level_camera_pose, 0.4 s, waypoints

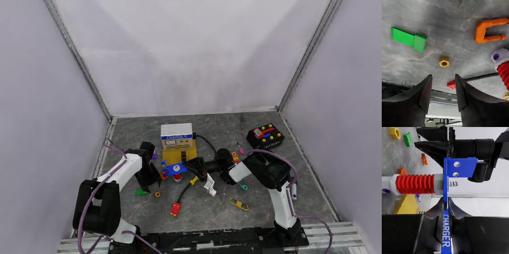R -39 767 417, -97 0 -25, 1 -100 -3, 6. L -190 828 342, 0 100 4, 83 -2 56, 44. Camera 893, -1 76 66, 100 2 0
R490692354403500475501400497006 L452707335500600504583498556044

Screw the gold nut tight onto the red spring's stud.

R490692354403500475501400497000 L454712332500600498581501559043
